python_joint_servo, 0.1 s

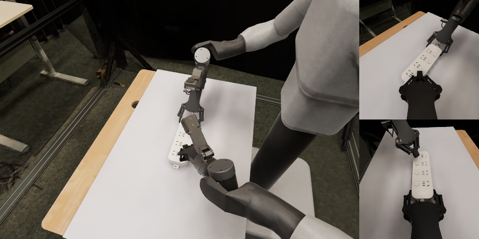R joints 23 28 -48 -81 3 12 55, 352 10 40, -1 77 -64, 100 1 0, 67. L joints 19 54 23 -113 -28 17 -16, 334 145 71, 51 -60 -62, -76 -65 1, 0. Camera 244 521 693, 18 -61 -77, -96 -28 0
right.servo_j([0.393, 0.494, -0.833, -1.416, 0.049, 0.207, 0.965])
right.gripper.move(0.067)
left.servo_j([0.328, 0.945, 0.400, -1.972, -0.497, 0.297, -0.280])
left.gripper.move(0.000)

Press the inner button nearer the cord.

right.gripper.move(0.058)
left.servo_j([0.278, 0.875, 0.460, -2.001, -0.453, 0.367, -0.239])
